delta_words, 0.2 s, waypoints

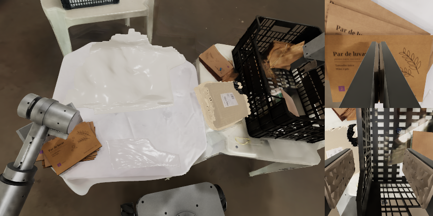R 600 419 437, 1 98 20, 100 -1 -3, 50. L -240 652 207, -12 98 14, 77 0 64, 0. Camera 725, 16 88 45, 98 -18 0

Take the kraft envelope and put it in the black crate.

R tipaway 0 open 1 L right 5 up 6 near 7 tipaway 0
